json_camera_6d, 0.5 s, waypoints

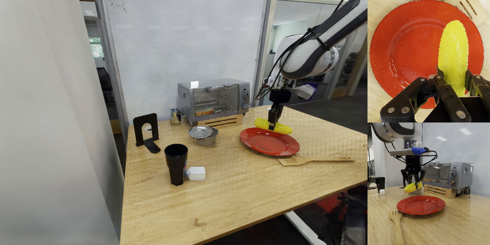R 393 16 671, 4 92 40, -68 32 -66, 32. Camera 421, -2 -91 -42
{"arm": {"position": [0.393, 0.016, 0.671], "rotation": [0.735, 0.244, -0.633, -0.677, 0.316, -0.665], "gripper": 0.032}}

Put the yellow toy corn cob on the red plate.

{"arm": {"position": [0.418, 0.051, 0.719], "rotation": [0.737, 0.261, -0.624, -0.675, 0.322, -0.664], "gripper": 0.000}}
